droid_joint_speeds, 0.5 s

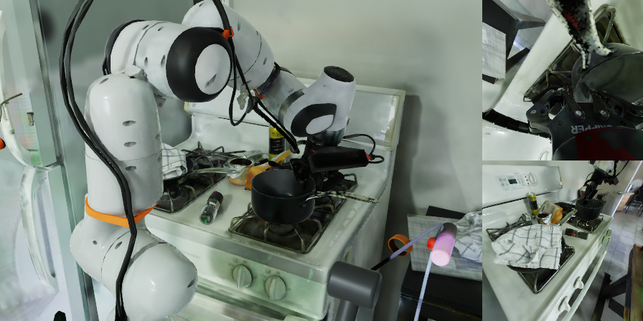R joints -15 2 -1 -124 24 136 -72, 582 -116 107, 27 21 -94, -63 78 0, 41. Camera -484 -442 656, 82 41 -40, 44 -90 -1

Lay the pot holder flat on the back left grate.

[-0.01, -0.13, -0.03, 0.04, -0.06, -0.17, 0.05, 0.54]
